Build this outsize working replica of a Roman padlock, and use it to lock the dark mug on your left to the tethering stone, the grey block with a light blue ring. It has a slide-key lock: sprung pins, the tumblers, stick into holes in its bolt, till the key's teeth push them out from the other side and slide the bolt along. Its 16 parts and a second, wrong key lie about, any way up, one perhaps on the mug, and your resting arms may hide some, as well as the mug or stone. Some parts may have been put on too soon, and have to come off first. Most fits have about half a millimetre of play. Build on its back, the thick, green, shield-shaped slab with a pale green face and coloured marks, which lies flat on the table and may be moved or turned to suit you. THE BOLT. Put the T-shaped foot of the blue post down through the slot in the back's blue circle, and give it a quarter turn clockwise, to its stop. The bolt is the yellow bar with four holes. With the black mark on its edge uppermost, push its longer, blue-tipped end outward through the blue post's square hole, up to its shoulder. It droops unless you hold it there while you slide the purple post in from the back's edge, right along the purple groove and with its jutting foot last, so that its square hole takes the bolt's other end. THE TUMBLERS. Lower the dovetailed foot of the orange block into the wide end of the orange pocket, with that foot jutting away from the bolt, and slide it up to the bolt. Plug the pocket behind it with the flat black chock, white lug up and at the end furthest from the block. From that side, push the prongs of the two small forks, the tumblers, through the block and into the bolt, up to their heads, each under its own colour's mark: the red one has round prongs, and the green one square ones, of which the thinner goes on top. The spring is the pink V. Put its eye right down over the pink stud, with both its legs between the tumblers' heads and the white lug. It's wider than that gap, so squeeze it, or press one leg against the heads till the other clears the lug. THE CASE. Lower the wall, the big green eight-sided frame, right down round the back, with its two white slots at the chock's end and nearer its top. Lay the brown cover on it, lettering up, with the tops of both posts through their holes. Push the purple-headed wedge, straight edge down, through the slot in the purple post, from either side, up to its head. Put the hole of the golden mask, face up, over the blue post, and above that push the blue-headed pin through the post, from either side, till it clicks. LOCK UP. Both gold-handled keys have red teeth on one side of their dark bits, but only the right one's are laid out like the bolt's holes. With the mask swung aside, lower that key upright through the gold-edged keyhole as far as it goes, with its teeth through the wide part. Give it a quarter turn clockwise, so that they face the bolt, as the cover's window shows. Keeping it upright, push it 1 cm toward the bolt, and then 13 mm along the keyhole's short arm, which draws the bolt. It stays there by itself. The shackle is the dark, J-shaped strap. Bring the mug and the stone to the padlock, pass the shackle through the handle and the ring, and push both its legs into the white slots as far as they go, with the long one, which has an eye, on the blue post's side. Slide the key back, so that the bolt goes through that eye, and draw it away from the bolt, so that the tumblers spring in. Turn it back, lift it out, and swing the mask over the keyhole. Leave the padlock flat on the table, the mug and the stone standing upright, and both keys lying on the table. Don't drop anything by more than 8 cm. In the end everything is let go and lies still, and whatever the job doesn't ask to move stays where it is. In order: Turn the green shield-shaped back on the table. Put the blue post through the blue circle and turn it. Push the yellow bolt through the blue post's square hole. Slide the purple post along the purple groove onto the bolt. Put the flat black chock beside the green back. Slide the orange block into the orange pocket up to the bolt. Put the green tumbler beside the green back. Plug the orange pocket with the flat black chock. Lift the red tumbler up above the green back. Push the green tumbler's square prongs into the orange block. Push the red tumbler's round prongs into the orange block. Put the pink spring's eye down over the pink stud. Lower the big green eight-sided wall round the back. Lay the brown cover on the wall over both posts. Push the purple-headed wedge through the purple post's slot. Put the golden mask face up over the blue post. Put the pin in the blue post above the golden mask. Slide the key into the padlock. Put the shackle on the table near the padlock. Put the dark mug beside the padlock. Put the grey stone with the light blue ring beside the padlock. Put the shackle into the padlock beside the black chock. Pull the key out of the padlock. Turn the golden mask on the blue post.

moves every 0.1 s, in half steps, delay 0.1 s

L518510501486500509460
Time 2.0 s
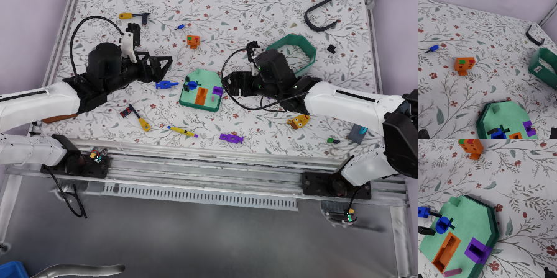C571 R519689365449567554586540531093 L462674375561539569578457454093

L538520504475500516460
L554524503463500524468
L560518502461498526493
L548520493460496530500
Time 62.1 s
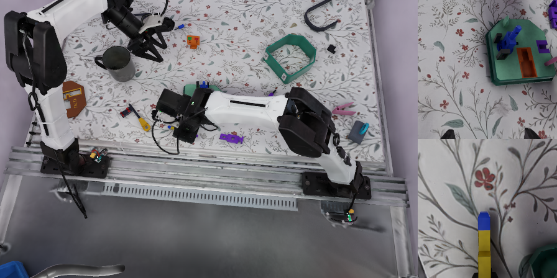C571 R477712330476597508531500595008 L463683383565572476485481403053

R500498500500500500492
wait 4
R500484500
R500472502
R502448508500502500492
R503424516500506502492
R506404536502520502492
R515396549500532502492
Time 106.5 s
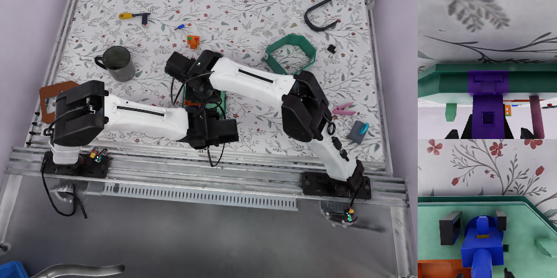C571 R494703357501597525600499497031 L493700344502571571400500503048

R524416531500494500511 L498454468500500498524
R551418553496486498511 L496434460500496494524
R576442568494482496508 L494424474499486486517
R587446579494480498500 L490416493499478478500
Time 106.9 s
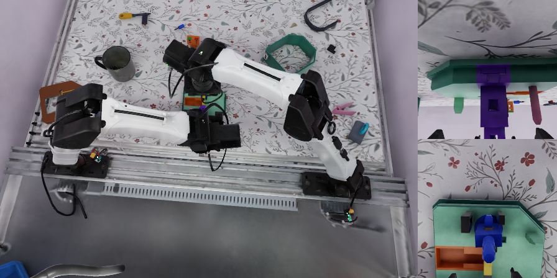C571 R497695361501597525600498501042 L495696339503571570400499505071

R577442578498480504500 L486416509498470472500
R576446570502476502500 L485426517498468468500
R586454571504478500500 L487436523496466466500
R582466565500478500500 L486446527496466468500
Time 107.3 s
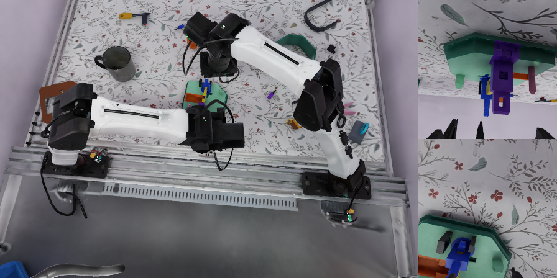C571 R508689373498597524600500509042 L495688339503571570401510494071

R576472560500474502500 L488454529496466466500
R570472558502472504500 L490460527496468464500
R567470554504472506500 L491466525494468464500
R570466558506474508500 L494466526494468462500
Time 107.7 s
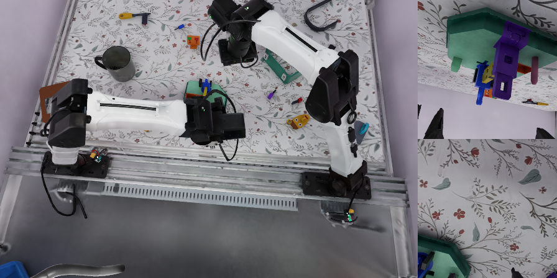C571 R520688381499598522598497519042 L494685343500571571404520480071

R570466558507474510500 L496468526494466460500
R570468558506474508500 L497470524494468460500
R573474554506472508500 L499470522494468458500
R575476552508472506500 L501472522493468456500
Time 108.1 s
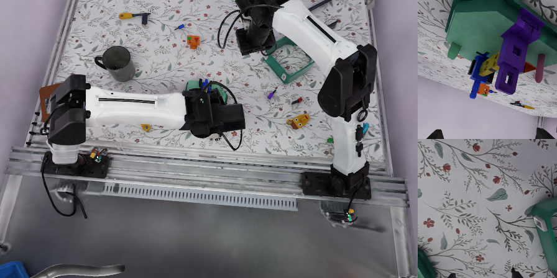C571 R532685390496597523596497528042 L493684347498571570410530468071

R573476548508472506500 L503470522493468456500
R575474546508472506500 L505470524493468454500
R575474546508472506500 L508470526493466454500
R577478542506472506500 L510470525495468452500
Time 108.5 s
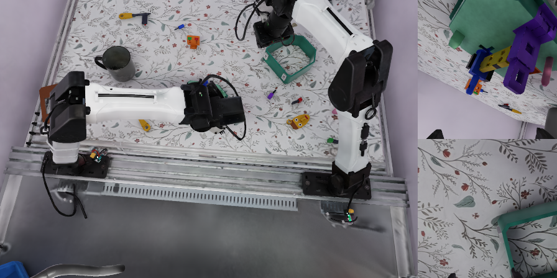C571 R545685396495597523593496538042 L492684350497572569419539456071

R580480539506472506500 L510470525495468452500
R582482535506472506500 L508474526495468452500
R580484533506472506500 L507474524495468454500
R580486529504472506500 L508474526495468454500
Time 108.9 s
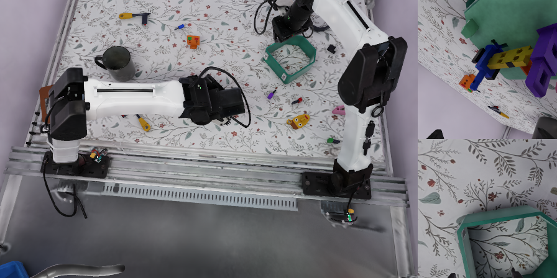C571 R559685401493597522588496547042 L492683354498572569432549446071

R582488527504472506500 L508474526495468452500
R582492523502474504500 L510474525495468452500
R583496521502474504500 L510472527495466452500
R583500517500472504500 L508472528495466452500
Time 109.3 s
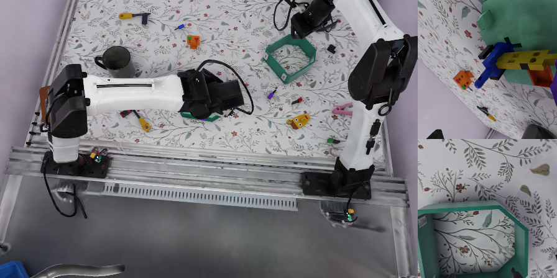C571 R573685405492597521583495555042 L492683357497573568446556437071

R581502517498472506500 L510472527497468452500
R585508515498472506500 L510476527497468452500
R585516511496472508500 L510476527497468452500
R584522505494474508500 L508478528497468452500
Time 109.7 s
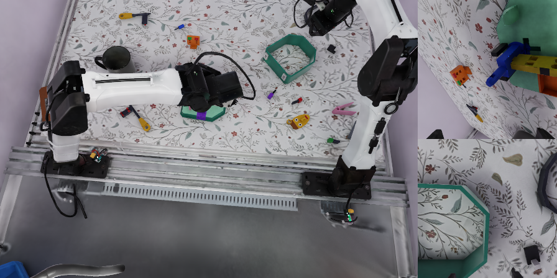C571 R587685407490597521577494563042 L492683361498573568463563431071

R582522503494474508500 L508478528497468452500
R582520501497472510500 L508476530497468452500
R580520497499472510500 L506478528497468454500
R582524493499474512500 L506478530497466452500
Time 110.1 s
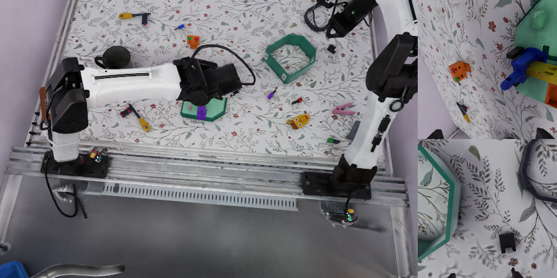C571 R601687407488598518570495571042 L491683365499574568481566427071

R582526491501474512500 L506478532497466450500
R568526494501476512500 L508478528497468454500
R544536499501480512500 L506478532497466450500
R518548505501484512500 L506478536499462448500
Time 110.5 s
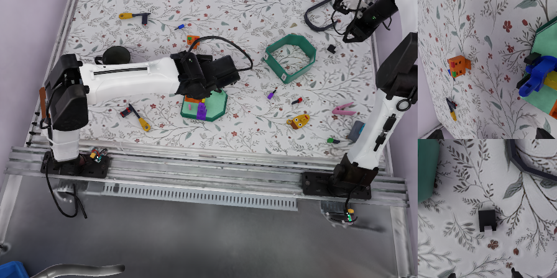C571 R614691405486598516564497577042 L490682368499574567500567426071

R500540506501488512500 L506478540499458442500
R494532506501492510500 L505478544498456440500
R492524506501496510500 L505478544498454440500
R494520504501498510500 L505478544500454440500
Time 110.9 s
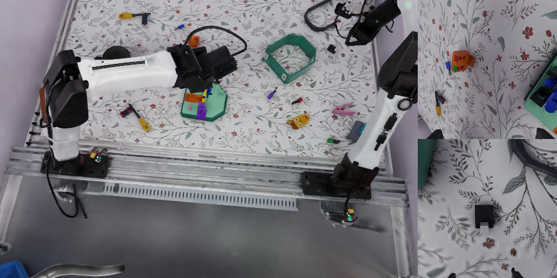C571 R615693405485598516560497580042 L489682374499574567526565428071

R494522502499498510500 L505480544500454440500
R494522502499500510500 L505480544500456440500
R494518502499500510500 L505482546500456440500
R498514502498500508500 L503484546500456440500
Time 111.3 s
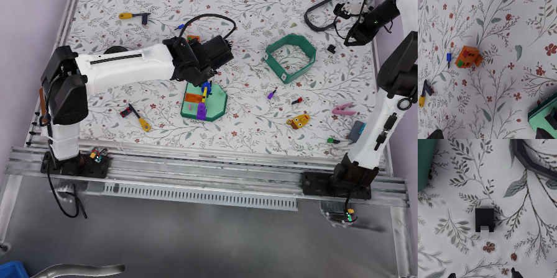C571 R614695406482597515560499580042 L488682380500574567552558437071

R502506500 L503486546500456440500
R504500500 L503490546500456440500
R504494500 L501494546500456440500
R502492500 L499498546500456440500
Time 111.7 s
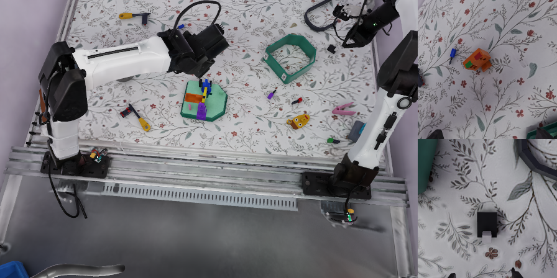C571 R614696406479597515560501580042 L486681386502573568574545450071

R500494500 L497504546501456442500
R500494502 L495512544501456444500
R500494502 L493526545499458444500
R500494502 L493540545499458444500
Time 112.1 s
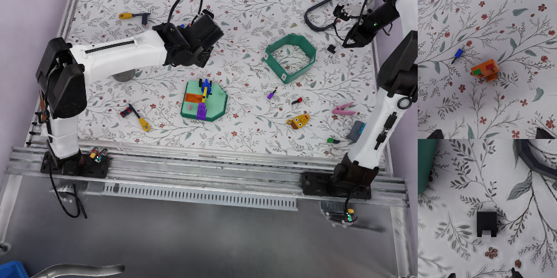C571 R614696406479597515560501580042 L485680392503571570590528467071

R500494502 L493552545499462448500
R500494502 L496554542499466452500
R500494502 L500546536500474460500
R500494502 L506538532500482468500
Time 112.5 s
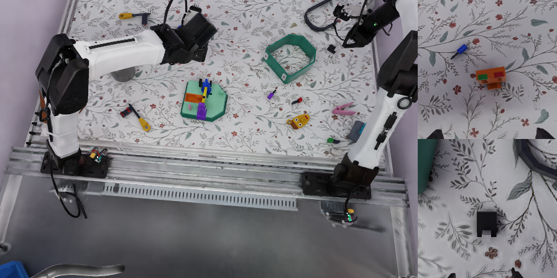C571 R614696406479597515560501580042 L482687397503571570598512483071

R500494502 L508528528500488474500
R500494502 L508526526501492478500
R500494502 L505526522501494482500
R500494502 L503526522501494484500
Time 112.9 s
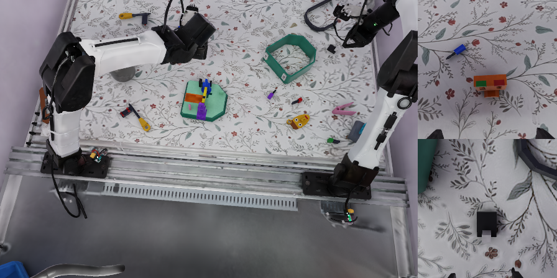C571 R614696406479597515560501580042 L483690401505570571599506488072

R500494502 L503526520499496486500
R500494502 L503526520499496488500
R500494502 L501522516499496488500
R502494502 L503516514499498488500
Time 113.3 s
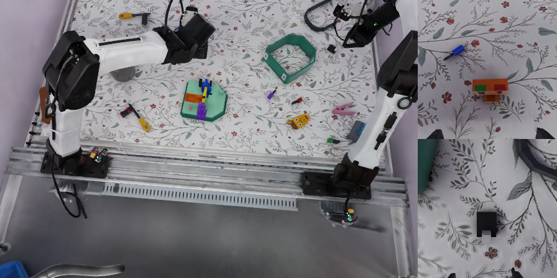C571 R614696406479597515560501580042 L482693402504570571599505489072

R502496502 L503508512499498488500
R502496500 L503506510499498488500
L503506510499498488500
L503506510499498488500
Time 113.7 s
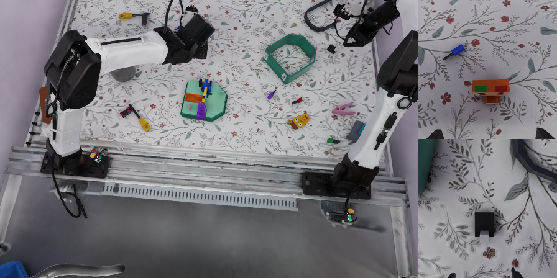C571 R614696406479597516560500580042 L483693403505570571599504489072

L502506508499498490500
L502508502500498494500
L502506498
L502506496
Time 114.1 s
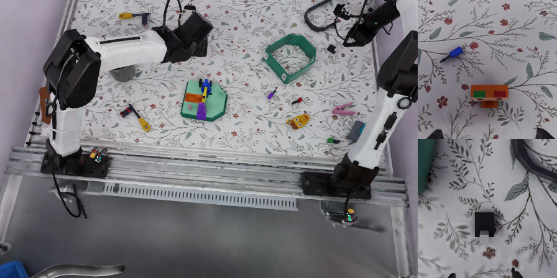C571 R614696406479597516560500580042 L483693404507570571600500491072

L500504498
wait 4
R496512500 L502510508
R492524500 L503520516
R490536503500502500500 L504528526
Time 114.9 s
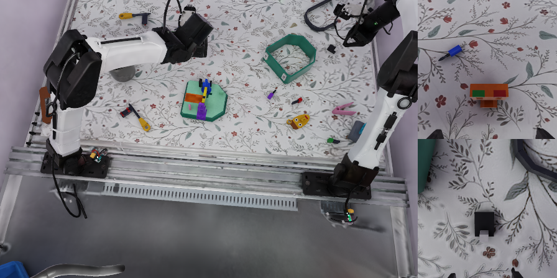C571 R614696406479597515560500580042 L483696404507571570600500491072

R492544502 L504528534
R491542511 L504516540
R489538515 L509504544504502496500
R489532517504504498500 L514494541506502494500
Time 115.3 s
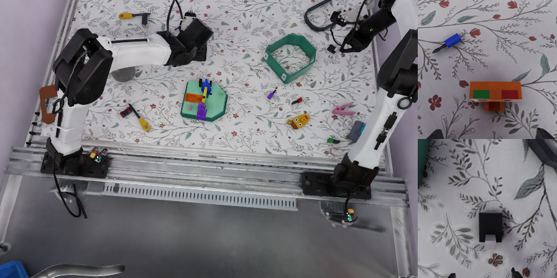C571 R614702405479597514560501580042 L481704407504573568600502492072

R487534515 L518486541508502494500
R487532513 L516482535508502494500
R488528509 L516480529506504496500
R490532507 L512480527506504496500
